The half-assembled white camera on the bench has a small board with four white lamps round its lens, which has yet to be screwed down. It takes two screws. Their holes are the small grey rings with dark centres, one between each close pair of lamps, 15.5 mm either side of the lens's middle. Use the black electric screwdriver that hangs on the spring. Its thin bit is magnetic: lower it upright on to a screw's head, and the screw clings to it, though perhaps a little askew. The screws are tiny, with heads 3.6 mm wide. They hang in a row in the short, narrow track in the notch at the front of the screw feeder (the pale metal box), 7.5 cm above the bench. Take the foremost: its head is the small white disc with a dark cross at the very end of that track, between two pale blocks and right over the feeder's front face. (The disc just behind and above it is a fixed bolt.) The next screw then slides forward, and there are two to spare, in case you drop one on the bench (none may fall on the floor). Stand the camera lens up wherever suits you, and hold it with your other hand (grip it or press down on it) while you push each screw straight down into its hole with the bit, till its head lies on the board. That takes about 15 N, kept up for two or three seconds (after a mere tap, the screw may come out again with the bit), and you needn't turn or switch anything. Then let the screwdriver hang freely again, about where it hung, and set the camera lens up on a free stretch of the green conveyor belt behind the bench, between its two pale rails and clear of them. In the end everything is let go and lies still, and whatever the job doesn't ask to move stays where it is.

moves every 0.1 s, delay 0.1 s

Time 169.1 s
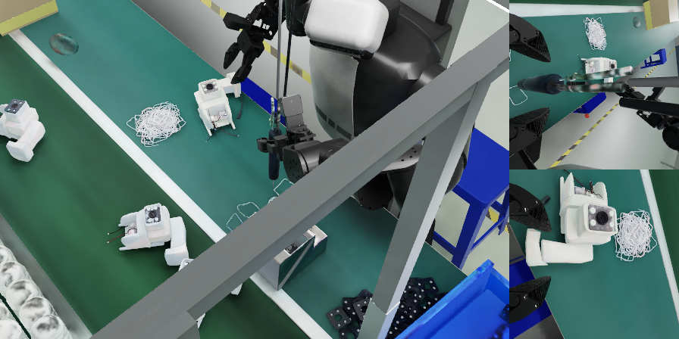C553 R477866620447583483468499595069e566744627 L514818516478563574596500529071e571728410

R488518494499500500495e481512509 L496509510500500500490
R490516495499499500495 L497509510500500500492
R494509496499500500460 L498506505500500500460
R496503497500500500460 L499502502500501500460
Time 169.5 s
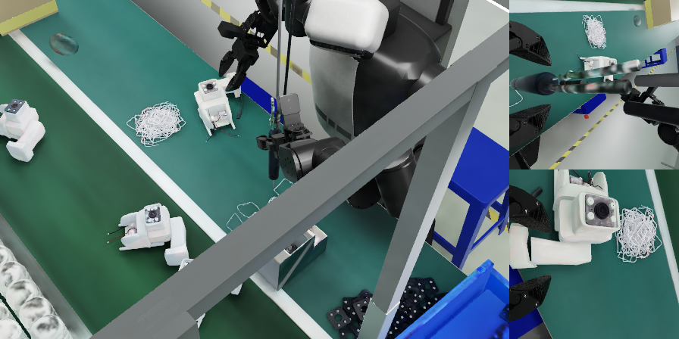C553 R473873618448583482467499595067e559749630 L512822521478563574596500529061e566732413

R499501499500500500460 L498500499500500500460
R500500501500500500460 L499500500500500500466
R500500501500500500460 L499500499500500500467
R499499501500500500460 L499500499500500500467
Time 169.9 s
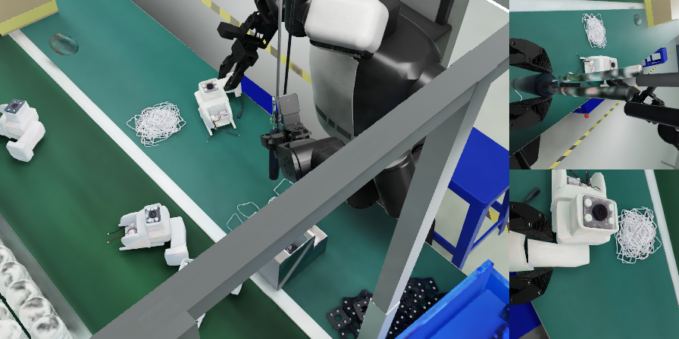C553 R472873617448583482467500594043e559749630 L512822521478563574596500528035e566732413

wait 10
R500490494500497500490 L504492495
R499480489500493500490 L508483489
R497482476500485500490 L514471481
R497489468500478500490 L517464476
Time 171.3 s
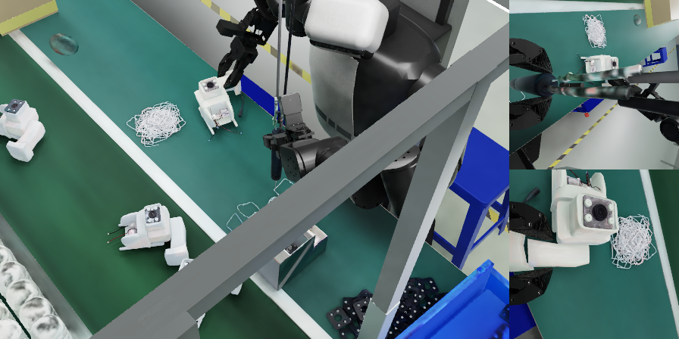C553 R472869614449584478460500592043e557746631 L515818518479564574596499528035e571729411

R496494462500475500490 L520465470
R496497463500475500490 L523470465
R496498462500474500490 L526483460
R495499462500474501490 L528493459
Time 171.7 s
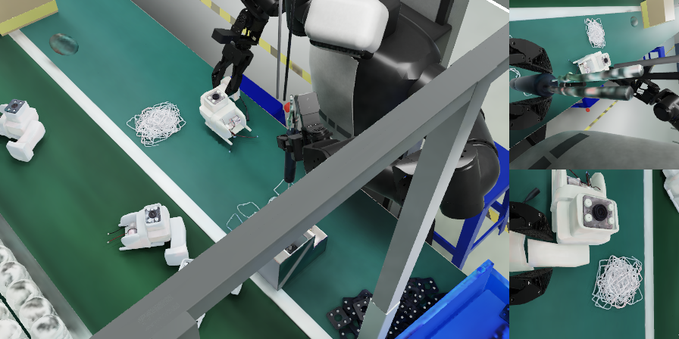C553 R471867600460584463431500573043e548743634 L524806506479563574596500527035e592723405

R495499463500474501490e475507505 L529500459
R496499463500475500490e474508504 L529502459
R494498463499475500490 L522502468
R494497461499474500490 L515501476
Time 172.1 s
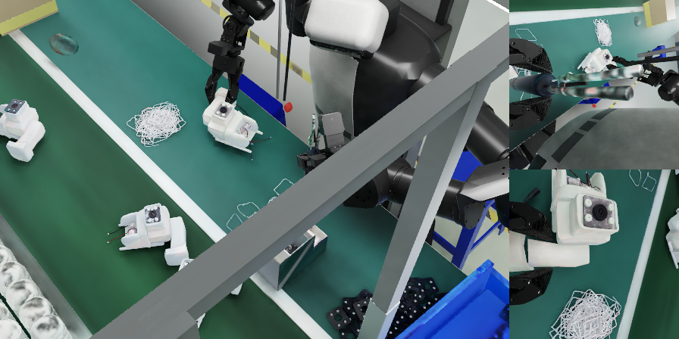C553 R470867585477584451410500543043e536744636 L535805489479564574596500527035e616727403

R494498461500474501490 L508500489
R494499460500474501490 L502500496
R494500460499474501490
R493500461499475501490e459515493
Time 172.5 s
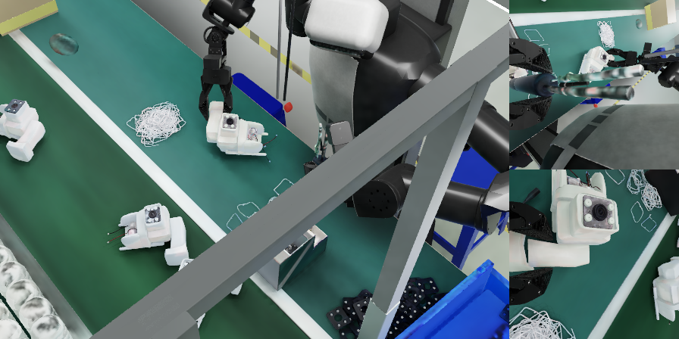C553 R469866570496584446400500507043e520747636 L538805485478563574596500528035e625731404

R494501461499475500490e458515489
R494501461499475500490
R494501462500474501490
R495502463500474501490
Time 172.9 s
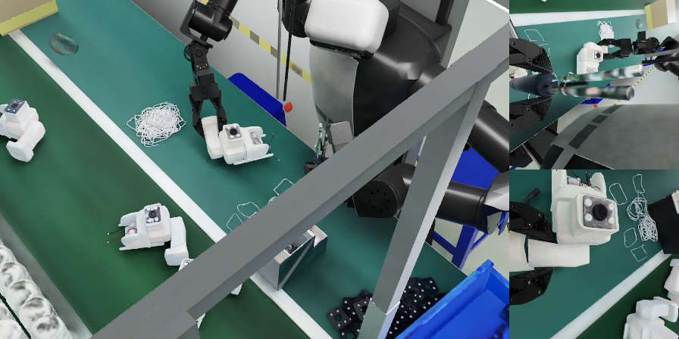C553 R467867554516584447404500471043e501751630 L538805485478563574596500528035e625731404

R495502463500474500490
R495502465500474500490
R495502465500474500490
R495502465500474500490
